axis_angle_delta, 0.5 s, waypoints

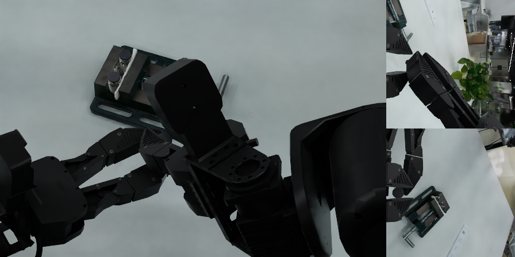R 466 30 189, 56 46 -68, 67 -74 4, 18. L 460 37 157, 64 -71 -28, -74 -67 0, 29. Camera 165 -36 772, 47 5 -88, 10 -99 0

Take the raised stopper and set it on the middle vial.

right position: 2.8 1.6 -0.4; rotation: -0.02 0.17 -0.98 3.7; gripper: 0.0
left position: -2.6 4.2 -0.5; rotation: 0.72 0.69 0.05 3.7; gripper: 3.0
